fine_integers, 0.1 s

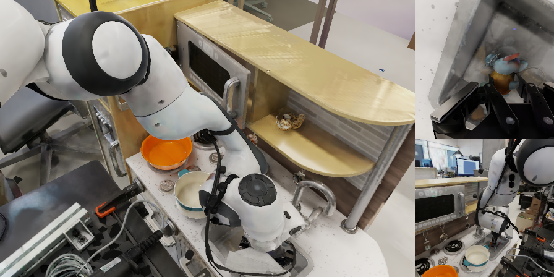R 570 -114 -41, 19 -8 -98, -48 86 -16, 38. Camera 211 -333 777, 43 58 -69, 81 -59 0
57009,-11393,-4077,-7626,28736,-1860,3774

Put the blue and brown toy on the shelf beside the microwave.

57073,-11507,-4174,-7709,28654,-1792,0
